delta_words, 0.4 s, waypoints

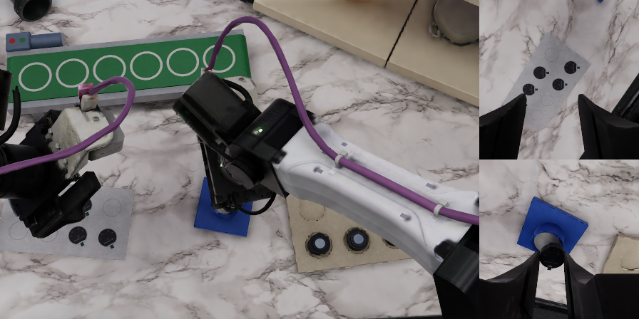R 0 795 249, -18 95 25, 96 12 26, 28. L -199 722 228, 48 84 25, 50 -3 -86, 55. Camera 853, 1 94 35, 100 -1 0

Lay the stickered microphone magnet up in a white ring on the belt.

R left 1 up 42 away 1 tipnear 3 cw 1 tipleft 24 close 11 L right 63 up 8 tipaway 6 cw 4 tipright 17 open 1
